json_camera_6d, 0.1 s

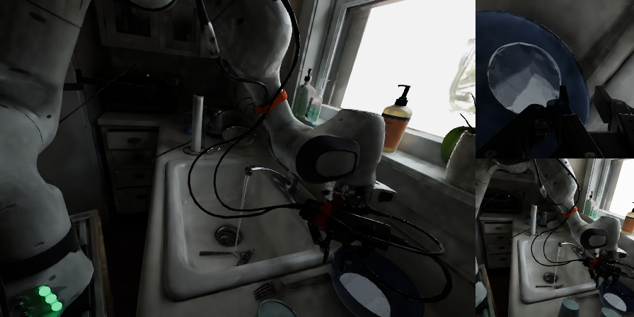R 228 241 468, 2 95 32, -77 -19 60, 34. Camera 441, 11 -90 -42
{"arm": {"position": [0.228, 0.241, 0.468], "rotation": [-0.633, 0.256, -0.731, -0.774, -0.188, 0.604], "gripper": 0.034}}

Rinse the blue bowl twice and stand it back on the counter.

{"arm": {"position": [0.228, 0.241, 0.471], "rotation": [-0.633, 0.261, -0.728, -0.774, -0.193, 0.604], "gripper": 0.000}}
